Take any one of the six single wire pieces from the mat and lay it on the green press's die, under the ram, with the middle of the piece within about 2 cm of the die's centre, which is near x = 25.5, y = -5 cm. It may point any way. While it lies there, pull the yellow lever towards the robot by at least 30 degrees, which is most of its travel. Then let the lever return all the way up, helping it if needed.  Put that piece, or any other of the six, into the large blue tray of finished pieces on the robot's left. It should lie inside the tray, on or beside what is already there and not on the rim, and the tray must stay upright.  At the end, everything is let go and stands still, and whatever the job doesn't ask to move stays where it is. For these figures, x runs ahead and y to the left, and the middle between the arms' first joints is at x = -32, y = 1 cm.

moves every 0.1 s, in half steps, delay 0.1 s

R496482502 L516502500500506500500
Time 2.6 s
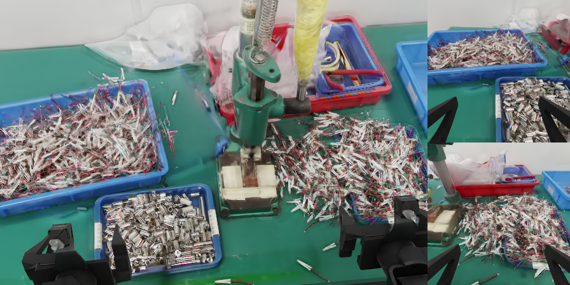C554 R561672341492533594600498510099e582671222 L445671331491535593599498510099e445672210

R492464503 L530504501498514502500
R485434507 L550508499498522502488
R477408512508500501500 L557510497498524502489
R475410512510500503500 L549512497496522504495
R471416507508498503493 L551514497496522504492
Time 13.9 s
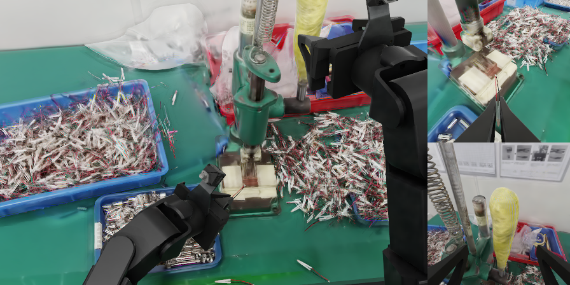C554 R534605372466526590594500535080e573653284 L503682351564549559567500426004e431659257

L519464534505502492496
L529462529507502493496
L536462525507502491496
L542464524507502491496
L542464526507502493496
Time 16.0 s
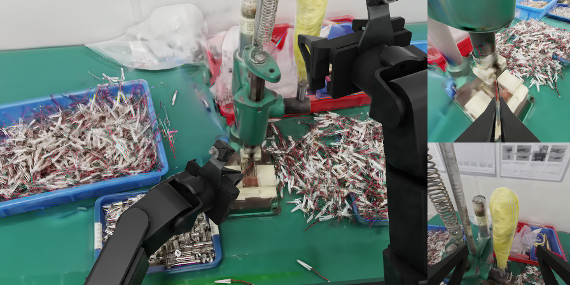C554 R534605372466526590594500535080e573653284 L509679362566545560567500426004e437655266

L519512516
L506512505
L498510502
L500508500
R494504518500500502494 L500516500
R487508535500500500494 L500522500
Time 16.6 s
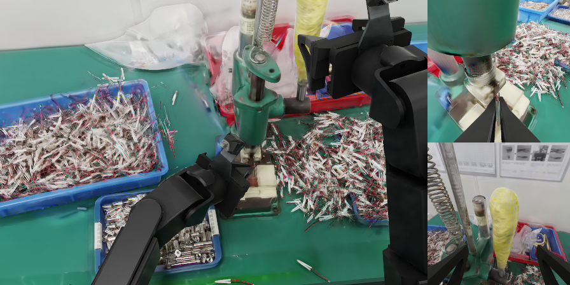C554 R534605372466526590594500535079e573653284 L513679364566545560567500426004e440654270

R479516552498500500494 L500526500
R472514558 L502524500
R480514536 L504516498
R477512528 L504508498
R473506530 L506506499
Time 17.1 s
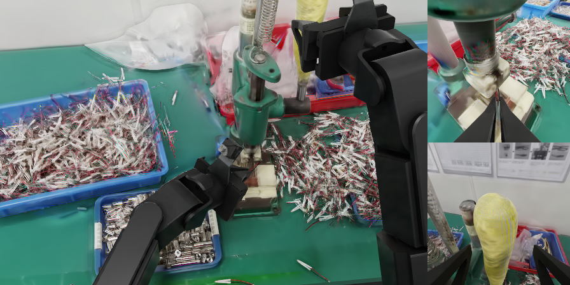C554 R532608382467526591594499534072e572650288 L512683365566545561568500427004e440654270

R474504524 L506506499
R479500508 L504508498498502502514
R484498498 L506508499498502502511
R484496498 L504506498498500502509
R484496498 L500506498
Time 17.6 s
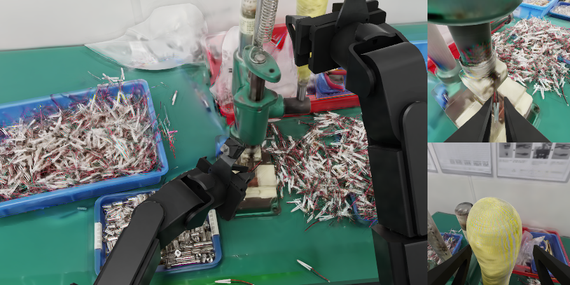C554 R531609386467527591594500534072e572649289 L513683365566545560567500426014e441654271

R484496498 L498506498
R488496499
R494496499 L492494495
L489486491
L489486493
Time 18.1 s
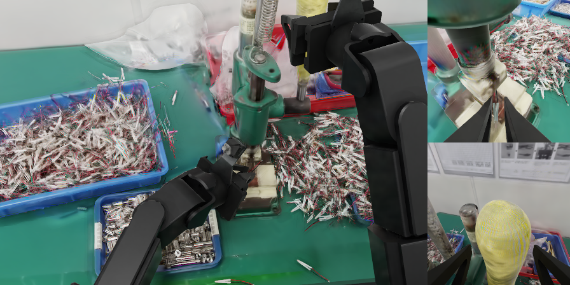C554 R529608386466526590594500535072e570649289 L513683364566547559567500426014e441654270

R500500500500500500460 L487488493502500496508
R500500500500500500460 L479494492502500496508
R500500500500500500462 L473496491502498496505
R496500500500500500478 L470500495
R498500500500500500478 L478500498
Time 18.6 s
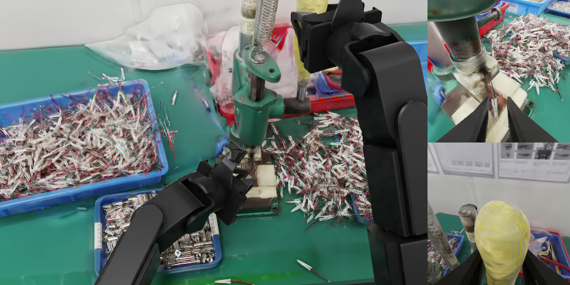C554 R529608386467526591594500534042e570649290 L513683362566547559566500425022e440655269

R498500498500500500478e508498501 L482502502
L482508502
L482508500
L482506500
L484502500
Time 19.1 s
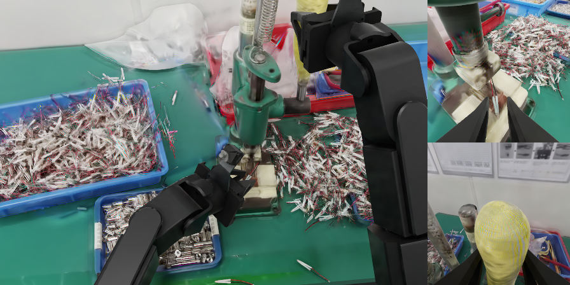C554 R529608386467526591594500534042e571648290 L512683362567545559566500425022e439655268

L484502500
L484502500
L484502500
L484502500
L486502501
L492500501
L500494504
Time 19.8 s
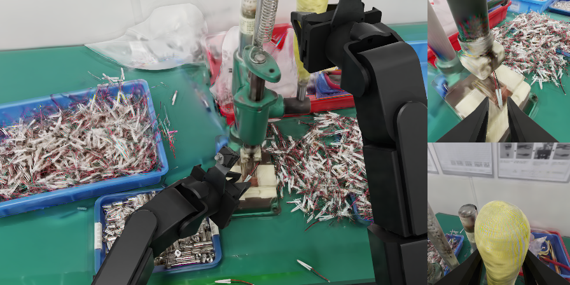C554 R529608386467526591594500534042e571649290 L510685362566546560567500426022e438655268

L502494502
L502494502
L502496502
L502496502
L502496502
L502496502
hold
R499498488508498499490
R500496476516498500490
R502494458526498500490
R500492440534498501490
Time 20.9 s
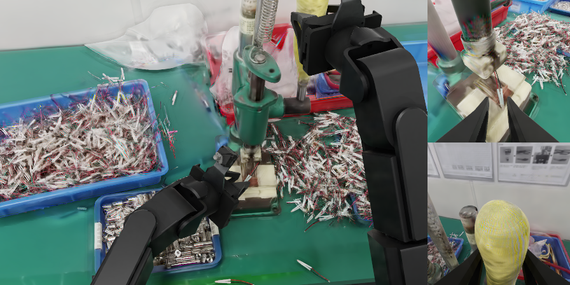C554 R529608385467520592594500534042e571651287 L510685362566546560567500426022e438655268

R503496430538498500490
R503500426538498500490
R503506426538498500490
R502510434534498499490
R501510452520498498490
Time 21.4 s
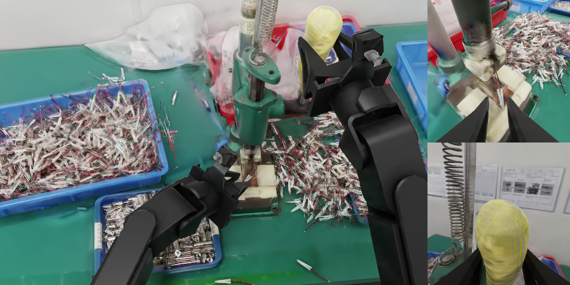C554 R531607371467487594594491532042e574661272 L510685362566546560567500426022e438655268

R502510460516498500490
R502510462518498500490
R502514462516498498490
R501510468512498499490
R501512472508498497490
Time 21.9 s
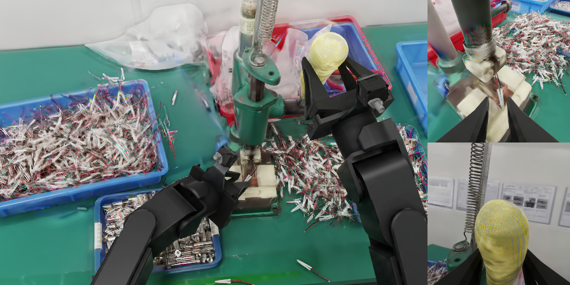C554 R531609365468471590595488530042e576665263 L510685362566546560567500426022e438655268

R500510474508498497490
R501512472508498499490
R501512472508498499490
R500512474508498499490
R500510480
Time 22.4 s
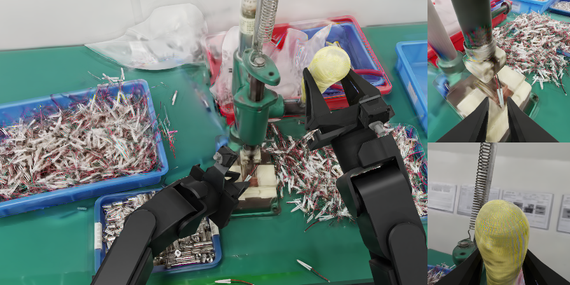C554 R531610361468464587595486529042e577667260 L510685362566546560567500426022e438655268

R499508486
R499506488
R499506488
R499504490
R499504492
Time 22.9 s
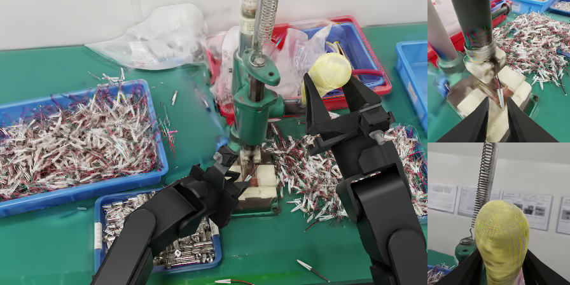C554 R532610360468463587595485529042e578667258 L510685362566546560567500426022e438655268

R498502496
hold
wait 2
R499496510492500499490 L504500496
R498492520484500498490 L509500493
R496482542474500498490 L509500493
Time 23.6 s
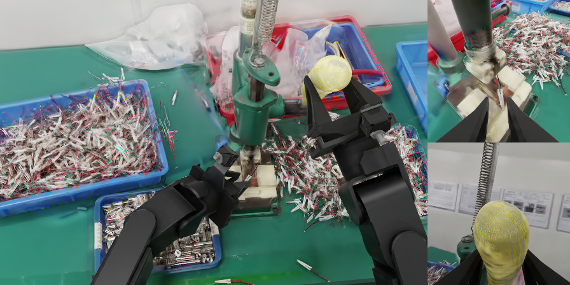C554 R532611360467467588594485530042e578666259 L510684362566546560567500426022e438655268

R495478556466500497490 L505502494
R494478562466500497490 L503506494
R494480566466502497490 L503506494
R494488566466502499490 L503506494
R494494560472502499490 L503506494
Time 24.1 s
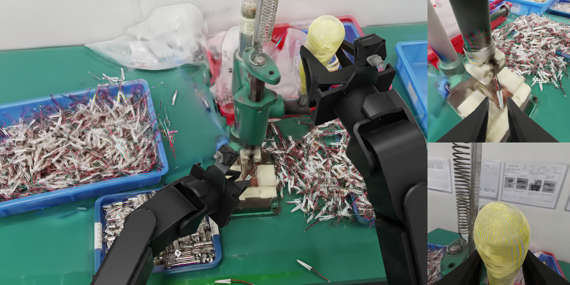C554 R531608371465497594594491534042e577660273 L510684362566545560567500426022e438655268

R493496552478502502490 L503506494
R494494544482502502490 L503506494
R494500538482502502490 L502506496
R495500532486502503490 L502502498
R495498528488502503490
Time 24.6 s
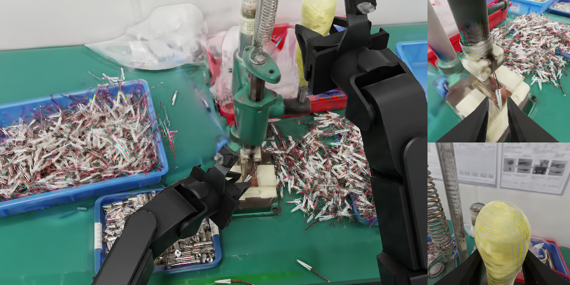C554 R530607379466514593593495535042e574653283 L510684361566545560567500426022e438655267

R496498526490502503490
R496500526490502503490 L502500500500500500478
R496498526488502503490 L502500500500500500478
R496502524490502503490 L502500498498500500491
R496500518494502503530
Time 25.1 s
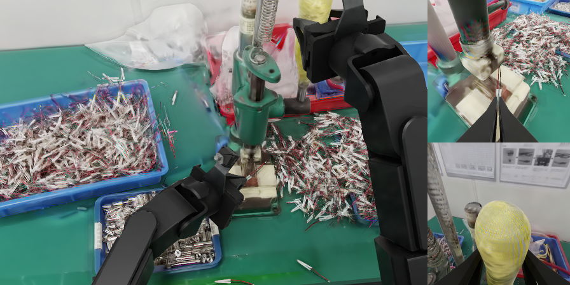C554 R530608383466522591593497535042e573650287 L510684361566546560567500426002e438655267

R497496514498502504530
R497494512498502504524
R499496512498502504506
R501494512
R501496512
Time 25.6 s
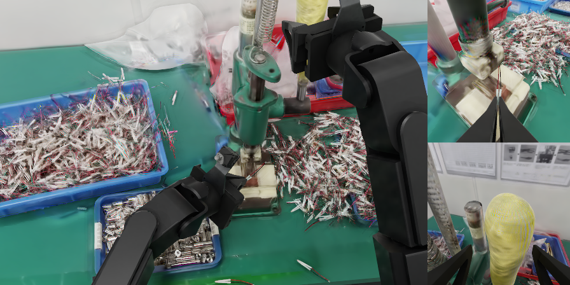C554 R529609383465524591593497536070e573650288 L510684361566546560567500426002e438655267

R501492508
R505490507
R508494505
R506498503
hold
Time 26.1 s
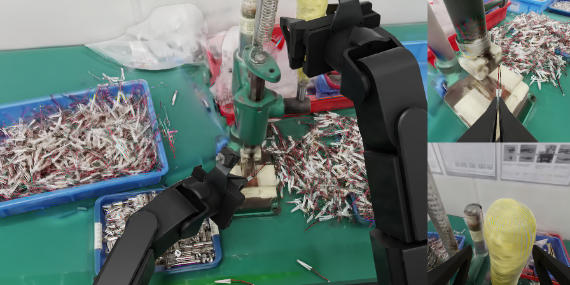C554 R529608384465524591593499536070e572649289 L511684361566546559567500426002e438656267

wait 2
R509496485 L487486491
R517492469 L476470482
R525482452 L467458465502494502499
R530478441 L454456453501486506499
R534478443 L459456446502484502499
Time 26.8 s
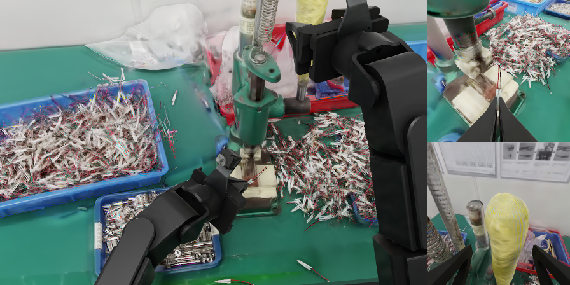C554 R530607379465526590593500536070e572651287 L509680356564548560569498428002e437658262

R534478455506502499500 L467452443502482502499
R528482462 L467448445499476506499
R521488470 L469448451501478506499
R516492479 L454460482502486504499
R513496489 L433472510499490506499
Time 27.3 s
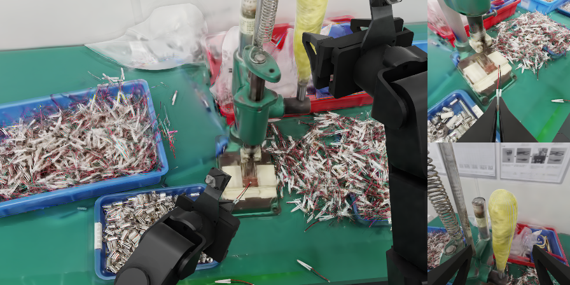C554 R534604372465524591593500536070e574653283 L503672342551554567580498440002e436665247

R511498491 L407480527497488508499
R511498493 L427482525501490508499
R511498493 L437486532503494506499
R511498493 L438492538499500506499
R507500493 L411498552497496508499
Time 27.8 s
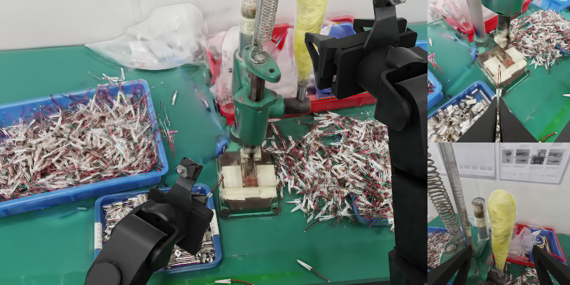C554 R535604371466524591593500536070e575653283 L492670345548557567583497444002e431663247

R502500496 L420500543499492508499
L428504535497494506499
L432504536495500506499
L409500552497496508499
L420494543499492508499
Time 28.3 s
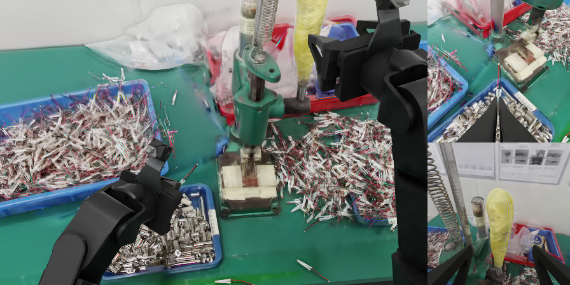C554 R536604370466524591594499535070e576654283 L479671353547560565582498443002e424658252

L428502535497494506499
L430504538497498506499
L407502549495494508499
L422494539497494506499
L426498535499494506499
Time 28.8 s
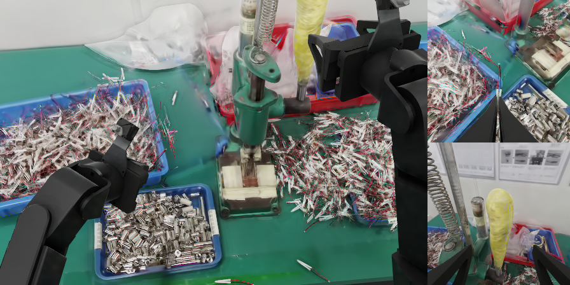C554 R536604370466524591594499535070e576654283 L465671361544563564583499444002e417651258

L426504537498498504499
L407504545495496506499
L424498535497494508499
L431508528495494506499
L433524528496498504499
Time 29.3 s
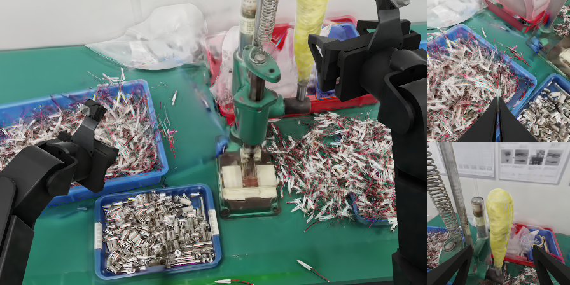C554 R536604370466524591594499535070e576654283 L453672369543565563583499444002e413644264

L429524529495494506499
L423524529495494508499
L427536523495498508499
L428542519493496507499
L432538516495494508499
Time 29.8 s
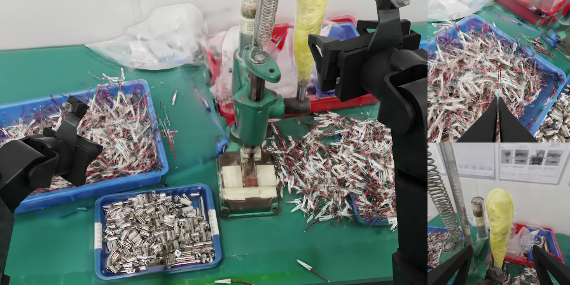C554 R536604370466524591594499535070e576654283 L443678375543566562583498444002e412638270

L451524507495496506499
L466510501495496506499
L478498502
L482494502
L482494500502500504531
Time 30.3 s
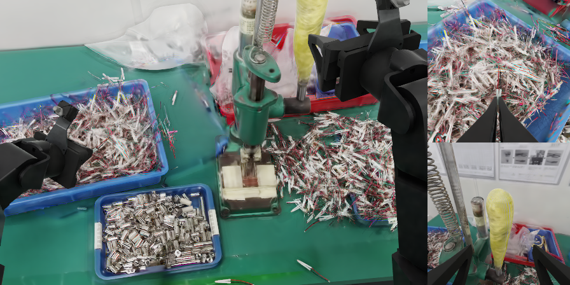C554 R536604370466524591594499535071e576654283 L438683376542568561584497445002e411634273

L482494500502500504531
L482494502502498504522
L488494503
L496496502
hold
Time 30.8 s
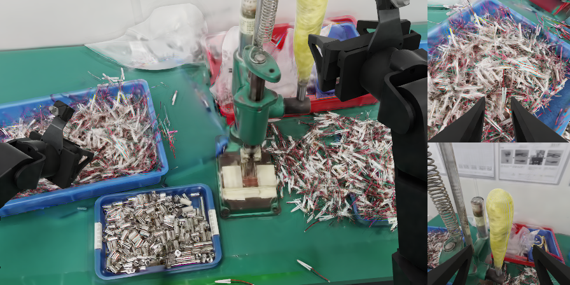C554 R536604370466524591594499535071e576654283 L436682376540568561584499446031e410634272

hold
L494480495
L493460489
L491446487502500496511
L492452483502500496511
L492464483500498498506
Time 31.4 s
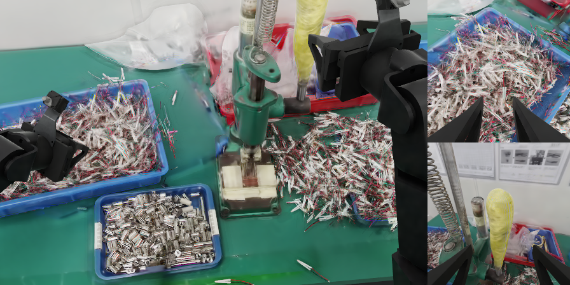C554 R536604370466524591594499535071e576654283 L434674375539569561583501445038e408633270

L495472487
L497476490
L497486492
L495492491
L495494491
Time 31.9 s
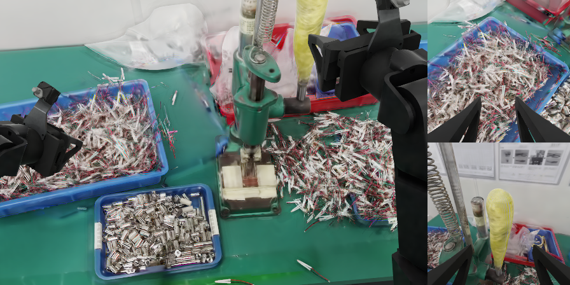C554 R536604370466524591594499535071e576654283 L433668373539569561583501445041e406634268

L495490491
L495488491
L495488491
L497494492
L497498494
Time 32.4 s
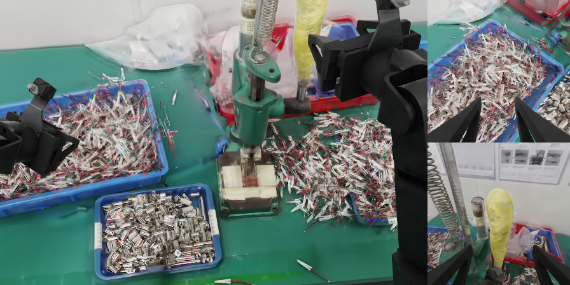C554 R536604370466524591594499535071e576654283 L433664372539569561584501445041e405633267

L497502494
L496506496
L496506496
L496506496
L498506496
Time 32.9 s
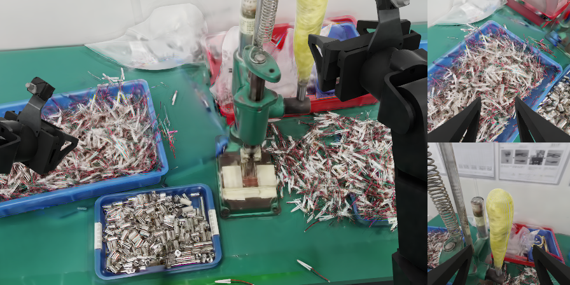C554 R536604370466524591594499535071e576654283 L432664372539569561584501445041e404634266

L498502498
hold
hold
hold
hold
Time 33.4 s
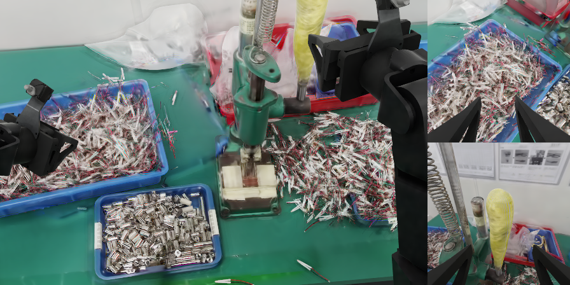C554 R536604370466524591594499535071e576654283 L432664371540569561584500446041e405634266

hold
hold
hold
hold
hold
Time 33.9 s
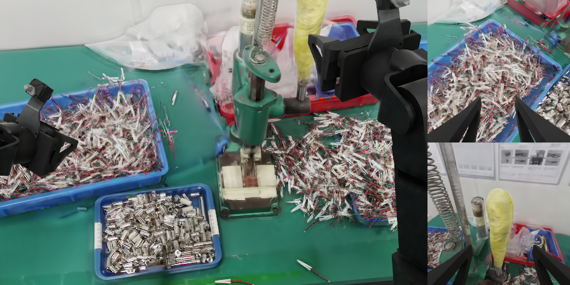C554 R536604370466524591594499535071e576654283 L432664371540569561584500446041e405634266

hold
hold
hold
hold
hold
